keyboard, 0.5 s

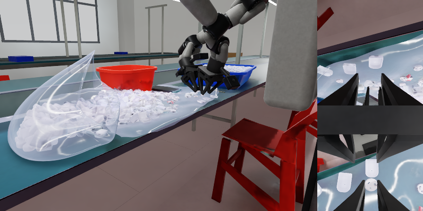R 151 165 823, 31 78 -54, -87 0 -49, 16. L 180 166 787, -18 92 34, -86 2 -50, 30. Camera 213, 0 27 96, 100 0 0

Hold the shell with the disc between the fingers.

R> d1 x5 L> f5 w1
